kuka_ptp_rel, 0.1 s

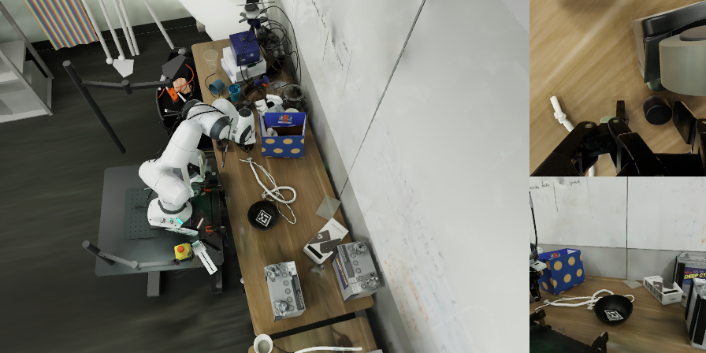R joints 47 50 1 -112 -13 163 96, 377 437 25, 3 -2 -100, 60 80 0, 46. Camera 378 -762 1980, 3 46 -89, 100 -8 0

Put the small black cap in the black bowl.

PTP_REL {A1 0.10, A2 0.03, A3 -0.06, A4 0.07, A5 0.09, A6 -0.07, A7 -0.06}
GRIP(42.2)
